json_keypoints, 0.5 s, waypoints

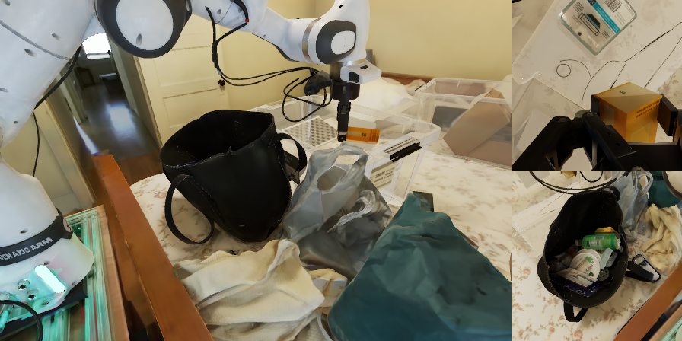R 792 -80 246, 12 1 -99, 76 64 10, 55. Camera 195 -548 545, 45 74 -51, 84 -54 -4
{"arm": {"points": [778.4, -81.2, 365.1, 763.7, -103.6, 242.3, 820.9, -55.8, 249.5]}}

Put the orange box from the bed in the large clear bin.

{"arm": {"points": [792.2, -92.2, 228.7, 795.5, -101.8, 107.8, 822.5, -79.0, 112.0]}}
